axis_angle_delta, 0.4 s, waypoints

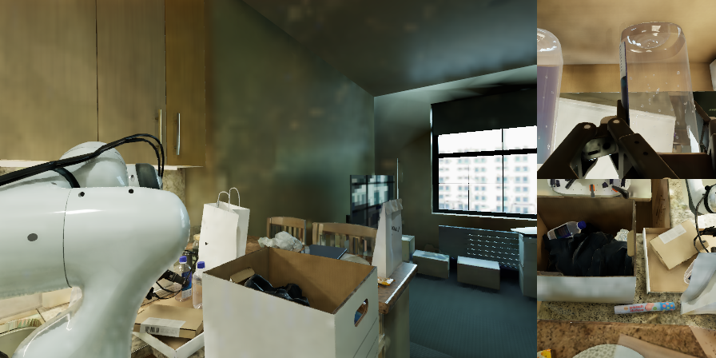R 564 603 78, 81 -3 -58, 4 100 1, 57. Camera -106 -354 514, 80 59 0, 59 -80 -1

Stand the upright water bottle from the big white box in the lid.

position: -0.3 0.6 0.2; rotation: 0.50 -0.39 0.78 1.6; gripper: 1.8
